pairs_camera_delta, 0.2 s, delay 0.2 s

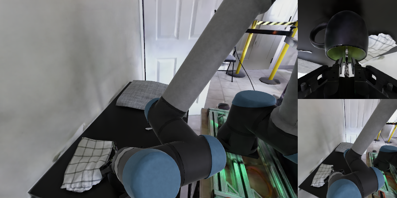R -93 189 466, -35 27 90, -86 30 -42, 20. Camera 533, -3 -84 -54

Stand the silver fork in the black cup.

position x=+38 y=-40 z=+10 rotation rx=-10.9 ry=-5.5 rz=-14.3 grip=-1
